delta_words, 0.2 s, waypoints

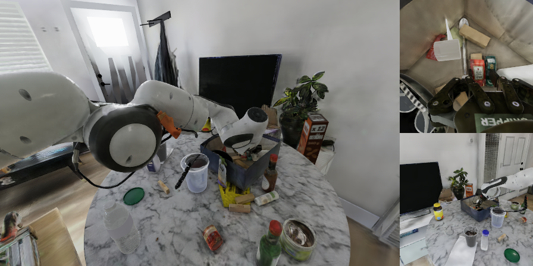R 205 493 648, 6 86 50, 99 2 -15, 42. Camera 524, -3 47 88, 100 7 0

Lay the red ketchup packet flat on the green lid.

R left 1 down 4 near 2 tipaway 0 open 1
